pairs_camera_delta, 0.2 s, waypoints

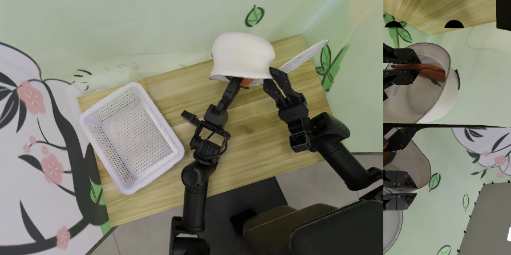R 215 -145 556, -66 -58 -47, 72 -33 -61, 10. L 152 -155 662, 51 -85 14, -23 -29 -93, 8. Camera 839, 0 -13 -99

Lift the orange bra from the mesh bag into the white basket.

R: position x=-1 y=+0 z=+1 rotation rx=-0.1 ry=+0.1 rz=-0.1 grip=-10 | L: position x=+2 y=+11 z=-4 rotation rx=+0.1 ry=+0.1 rz=+0.0 grip=-8
